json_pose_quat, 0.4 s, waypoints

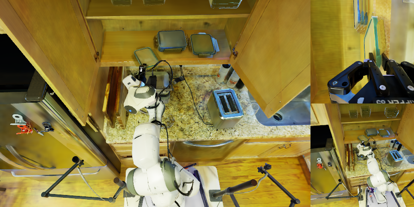R 170 -606 528, -20 -97 -17, 4 16 -99, 15. Camera 126 175 1414, -1 -51 -86, -100 3 0
{"arm": {"position": [0.170, -0.606, 0.528], "rotation": [0.063, -0.078, -0.760, 0.642], "gripper": 0.015}}

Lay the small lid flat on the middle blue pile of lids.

{"arm": {"position": [0.169, -0.603, 0.551], "rotation": [0.062, -0.074, -0.750, 0.654], "gripper": 0.000}}
